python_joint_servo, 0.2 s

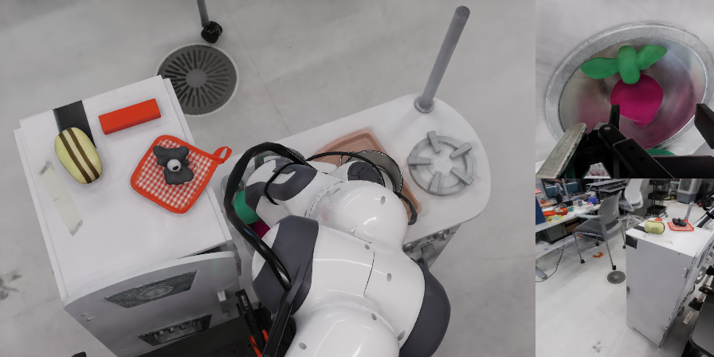R joints -44 78 14 -89 22 160 -89, 514 -242 -358, 15 33 -93, -48 85 22, 69. Camera 96 -65 1054, 35 -13 -93, -34 -94 0
arm.servo_j([-0.774, 1.359, 0.251, -1.561, 0.382, 2.788, -1.562])
arm.gripper.move(0.069)

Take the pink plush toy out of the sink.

arm.servo_j([-0.720, 1.474, 0.232, -1.418, 0.368, 2.795, -1.544])
